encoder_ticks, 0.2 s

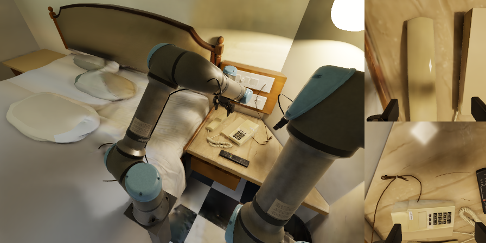R joints 80 -73 103 -125 -71 101, 613 -136 411, 11 29 -95, -94 34 0, 87. L joints 74 -50 85 -126 -89 0, 715 186 290, 5 -1 -100, -28 -96 0, 88. Camera -206 -9 1044, 65 35 -68, 47 -88 0
2958,1222,3219,627,1241,3193,87,2892,1479,3011,616,1036,2048,88

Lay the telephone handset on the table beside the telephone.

2958,1222,3219,627,1241,3193,88,2859,1319,3126,615,1040,2015,88
